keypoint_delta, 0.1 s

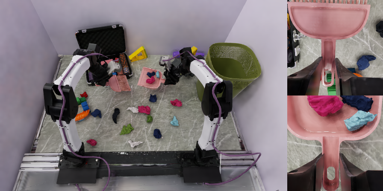R 150 816 599, -69 71 14, 24 3 97, 26. L -203 801 573, 37 92 16, 33 3 -94, 21. Camera 947, 2 85 52, 100 -3 0

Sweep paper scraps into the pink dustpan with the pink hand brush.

R522461485506496555498493502 L532519512517485540527486498
